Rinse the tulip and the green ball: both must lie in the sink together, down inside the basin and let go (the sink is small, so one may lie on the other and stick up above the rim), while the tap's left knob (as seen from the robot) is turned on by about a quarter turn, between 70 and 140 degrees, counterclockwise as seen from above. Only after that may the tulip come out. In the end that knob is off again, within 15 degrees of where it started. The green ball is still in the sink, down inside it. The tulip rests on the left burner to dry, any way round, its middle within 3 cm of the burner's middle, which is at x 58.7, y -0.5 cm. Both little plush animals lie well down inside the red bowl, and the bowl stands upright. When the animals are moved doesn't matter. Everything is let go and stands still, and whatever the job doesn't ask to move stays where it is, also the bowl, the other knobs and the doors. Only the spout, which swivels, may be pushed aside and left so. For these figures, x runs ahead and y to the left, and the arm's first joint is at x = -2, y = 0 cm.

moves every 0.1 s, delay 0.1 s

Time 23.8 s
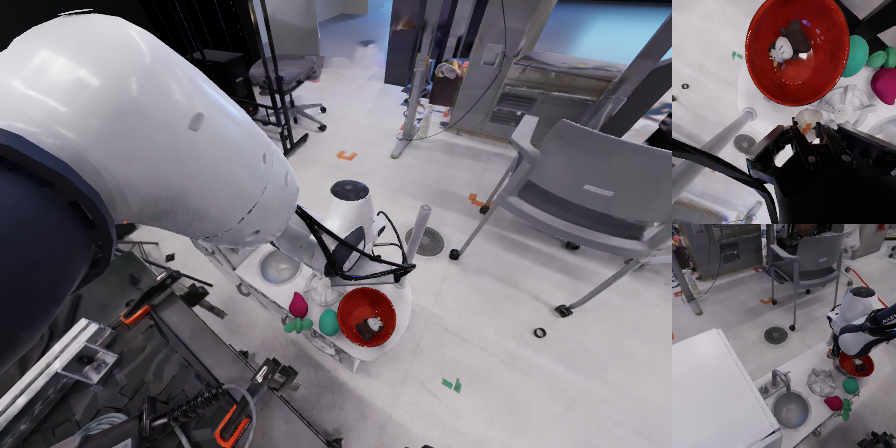C550 R507654328507600500400507497029e449508267

R510478457503488500490
R510484460503488500490
R509495471502490499490
R510500481501493498490
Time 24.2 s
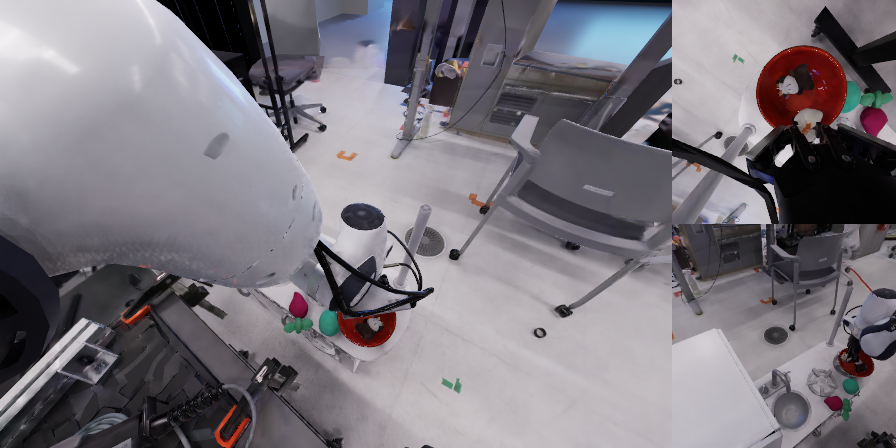C550 R508655312503600499401503484029e456502260

R511503492501495497490
R512505499501496496490
R515501504501497496490
R519501507502498495490
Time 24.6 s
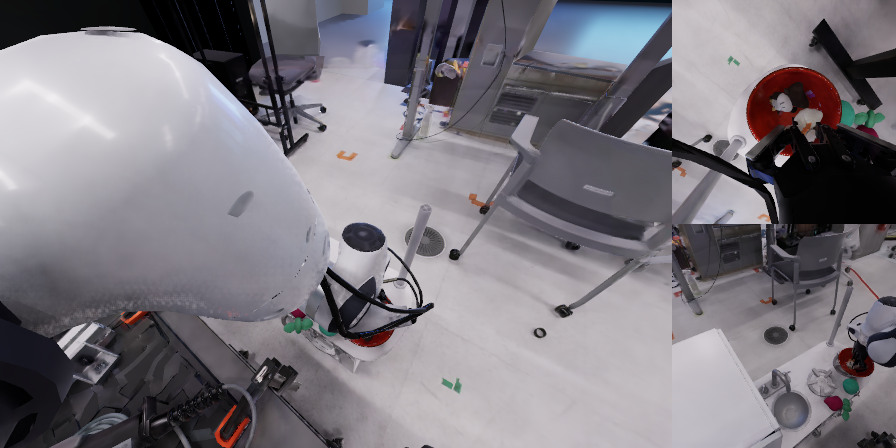C550 R505660305501600497402500479029e457504258

R523499510502499494490
R524498510502499494490
R524498511502499494490
R523497511501499494490
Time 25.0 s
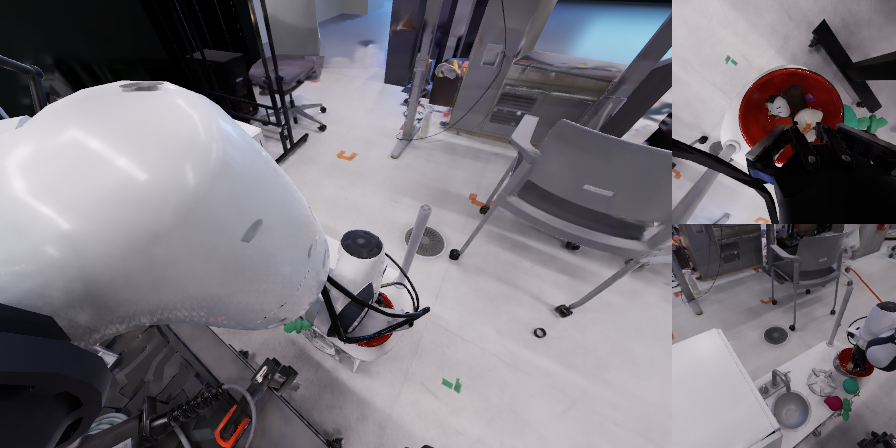C550 R505664304500600497403500477029e457508258

R523497511501499494490
R522497511501499494490
R522495511501499495490
R523492511501499495490
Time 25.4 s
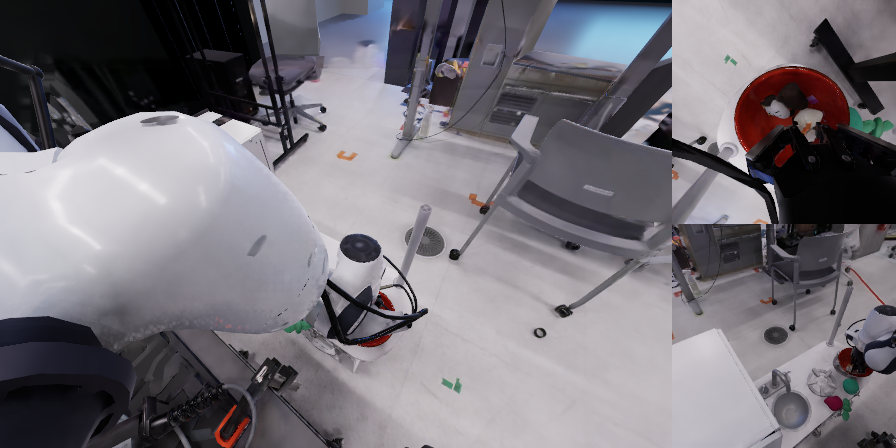C550 R505667304501600496403500477029e457511258

R523489511501500495490
R522487511501500495490
R521486510501500495490
R521486510501500495490
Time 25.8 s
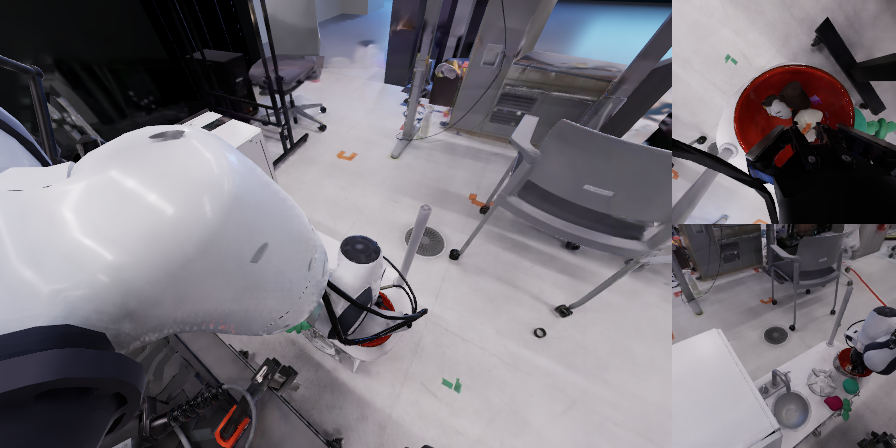C550 R505668305502600497403501476029e457512258

R518487509501500496490
R511490506
R505493502
R501496499
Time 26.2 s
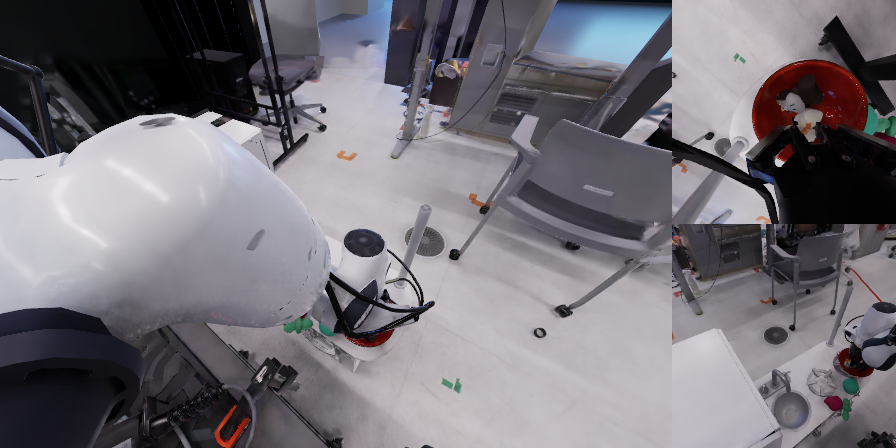C550 R510666307505600498403505475029e456512258

R499497499
R498498499
R498498499
R497498499
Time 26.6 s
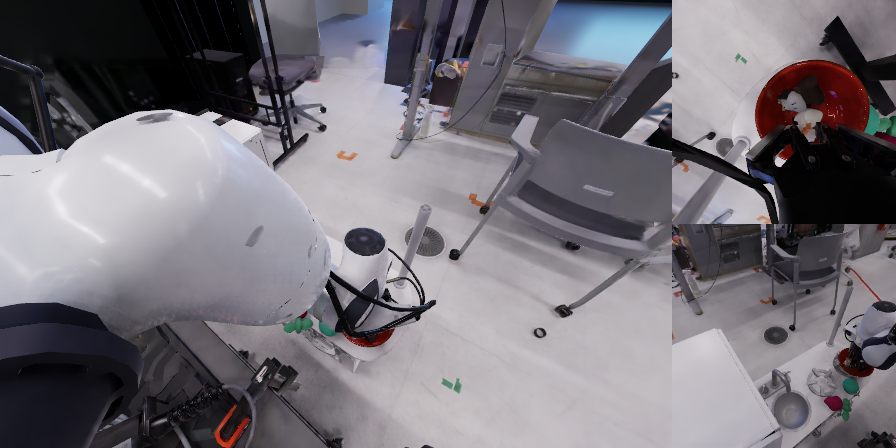C550 R511665307506600498403505476029e456512259

R497498498
R497499498
R498499499
hold
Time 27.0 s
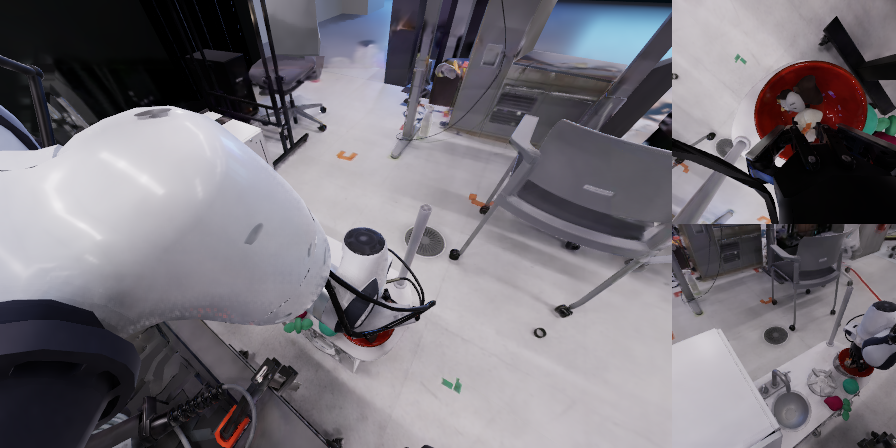C550 R510665307506600497403505476029e456511259

hold
hold
hold
hold
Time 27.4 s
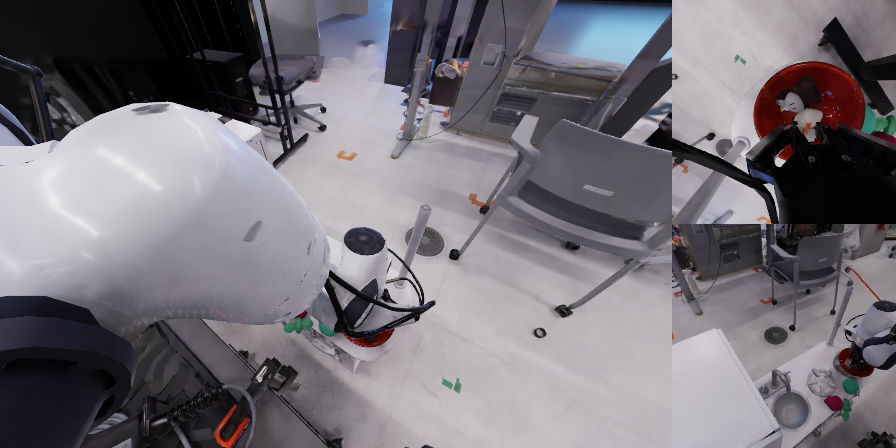C550 R510665307505600497403505476029e456511259

R500501500500500500525
R500500500500500500525
R500500500500500500525
R500500500500500500517
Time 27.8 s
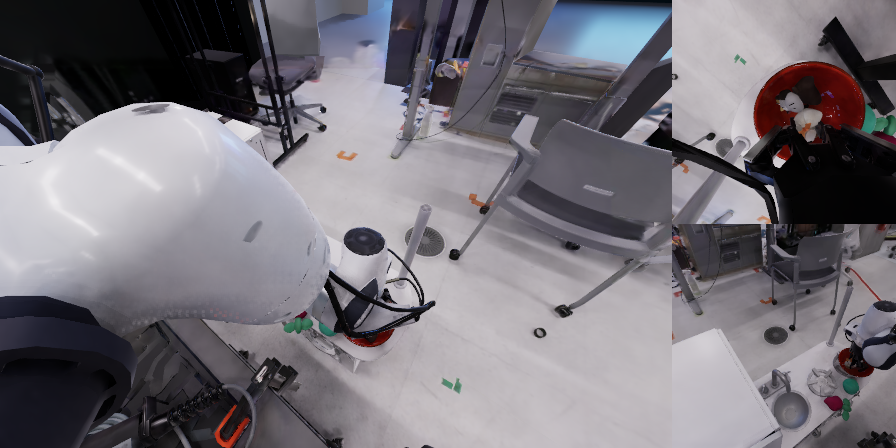C550 R510665307505600497403505476042e456511259

R499488501501507500508
R498476501501513500500
R493466499501519501500
R489459497501523501500
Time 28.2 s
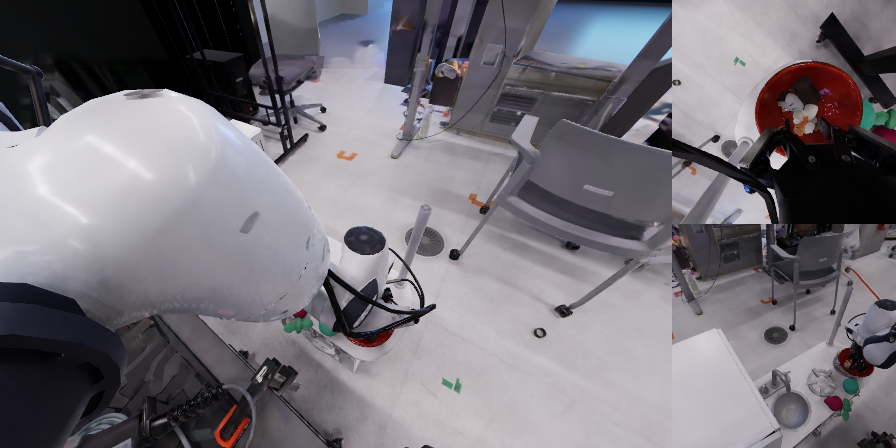C550 R510662307505600499401505484054e456508259

R484461495501524501500
R480466493501524501500
R478474491502525501500
R478480491502525501500
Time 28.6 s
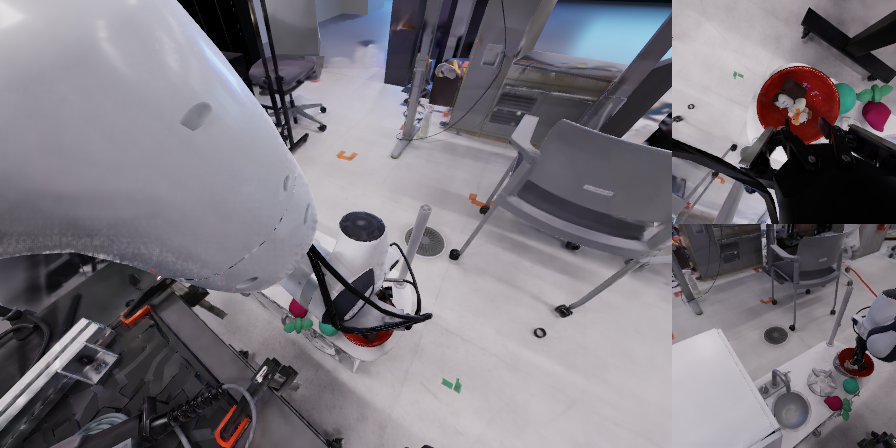C550 R508652307505600500401505510054e455497261

R478484491502525500500
R479486492502525500500
R478488493502526500500
R477489494502526500500
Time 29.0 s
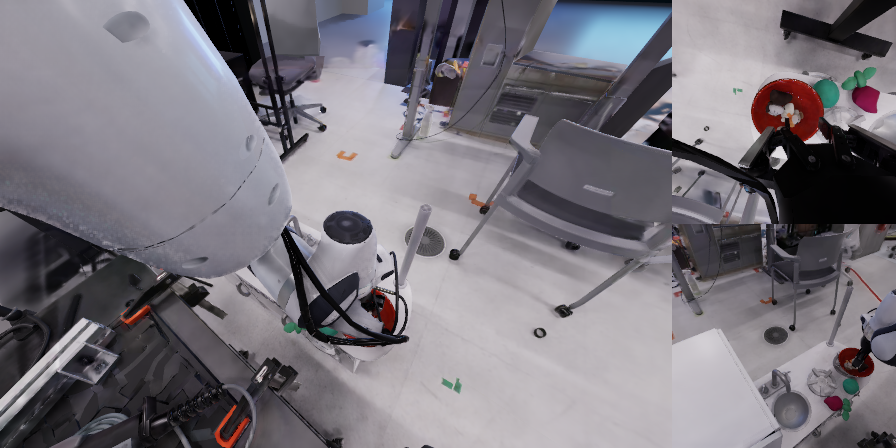C550 R502648305505600501407504536054e452490263

R476491494501526500500
R475492494501525500500
R475494494502525500500
R476495495502525500500
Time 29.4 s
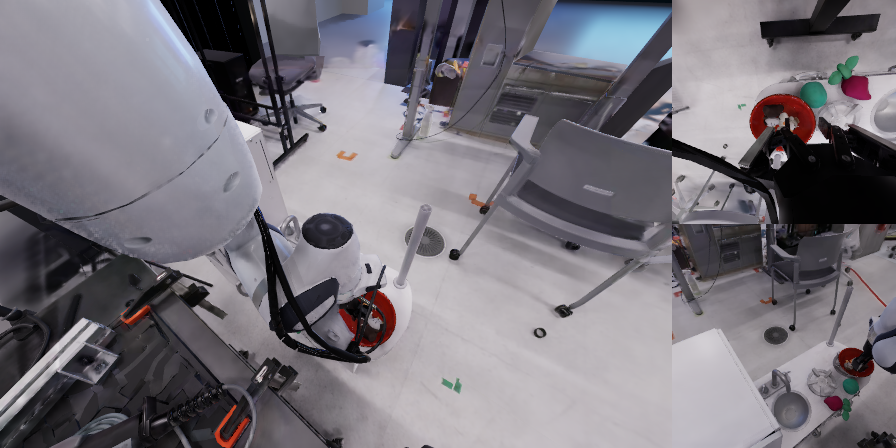C550 R496646302506600502420504560054e449486266

R478497496502525500500
R481499497502525500500
R483501499503525500500
R484503500503525500500
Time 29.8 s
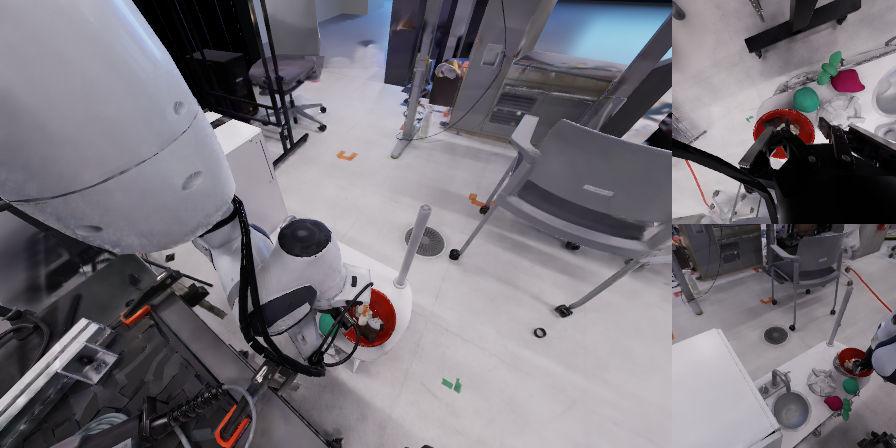C550 R490646300507600502440503580054e446484268

R483511501504523502500
R483517503505519503500
R485519505505514503500
R490523507505510503500
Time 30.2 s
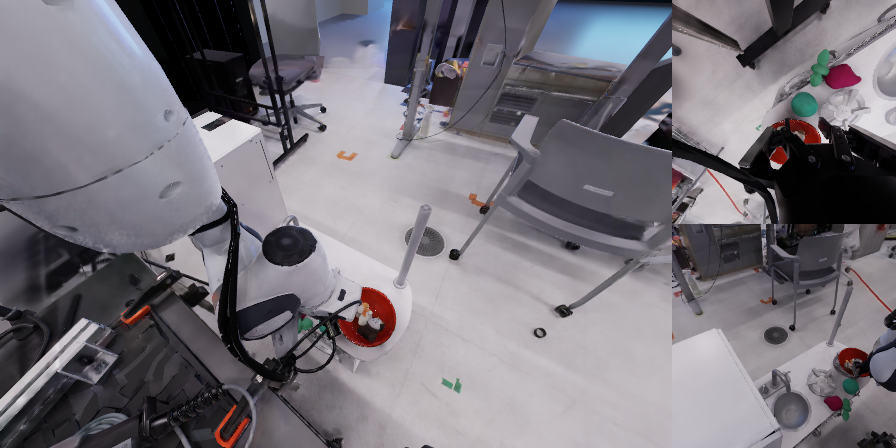C550 R486647298508600503459500591054e445485269

R494524508505508503500
R498523510505506503500
R500522512505505502500
R502521514505504502500
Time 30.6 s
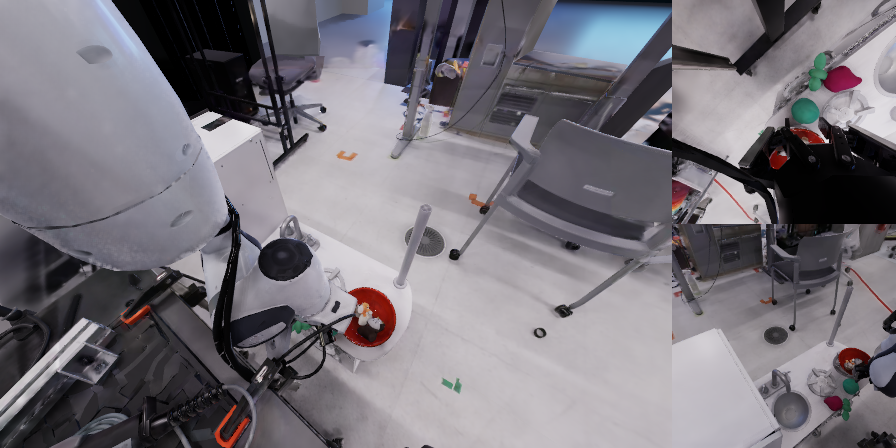C550 R484651297506600505467498594054e447487268

R502523514505504502500
R501526513505504502500
R502527511504503501500
R502526510503502501500
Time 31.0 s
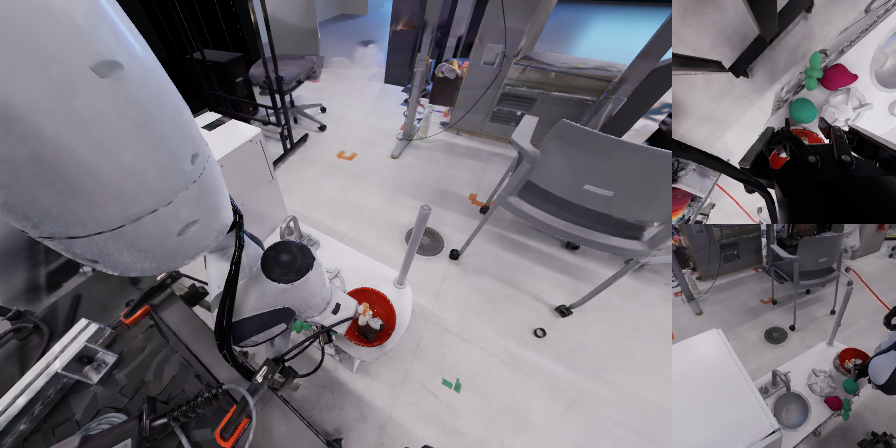C550 R484651298505600507471495596054e448488267

R502526509503501501500
R502523509
R503519510503500500500
R503518510
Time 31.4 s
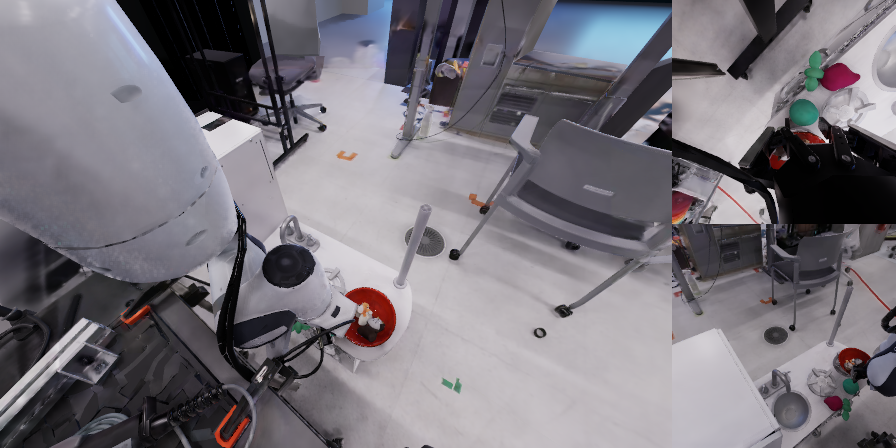C550 R484654298505600507473495596054e449491267

R503514510
R503507510
R504501508
R503497505
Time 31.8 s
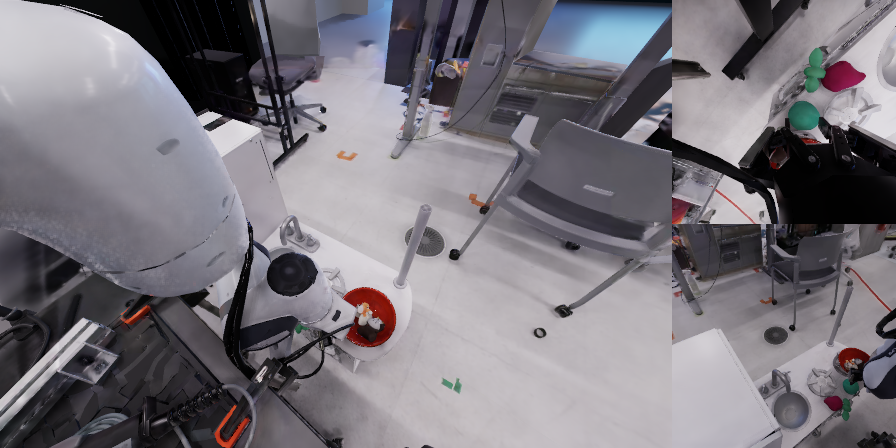C550 R484659299505599509473493596054e450496266

R501496502
R498496500
R497497498
R497497498
